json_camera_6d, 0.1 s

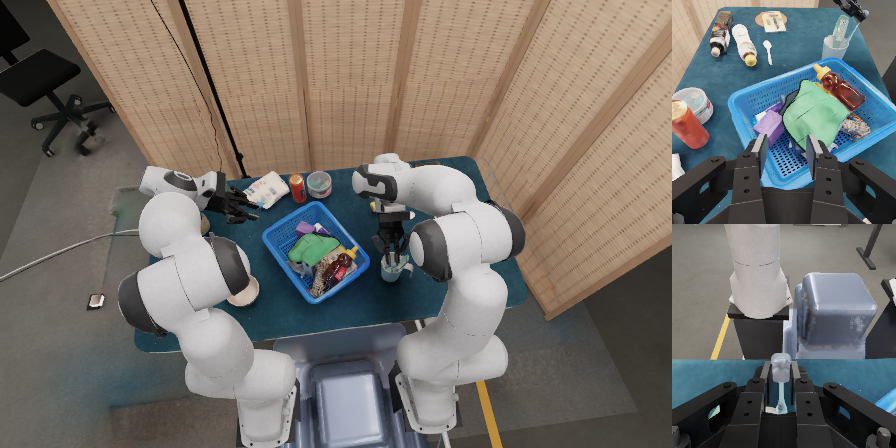R 182 114 1161, 8 99 10, -100 8 -5, 15. L -269 -41 1170, 77 25 59, 12 84 -52, 35. Camera 1248, -2 -53 -85
{"right": {"position": [0.182, 0.114, 1.161], "rotation": [0.061, 0.091, -0.994, -0.995, 0.083, -0.054], "gripper": 0.015}, "left": {"position": [-0.269, -0.041, 1.170], "rotation": [0.627, -0.475, -0.618, 0.123, 0.843, -0.524], "gripper": 0.035}}

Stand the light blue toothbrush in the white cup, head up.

{"right": {"position": [0.187, 0.116, 1.174], "rotation": [0.064, 0.098, -0.993, -0.992, 0.115, -0.053], "gripper": 0.000}, "left": {"position": [-0.269, -0.041, 1.169], "rotation": [0.626, -0.475, -0.618, 0.123, 0.843, -0.524], "gripper": 0.035}}
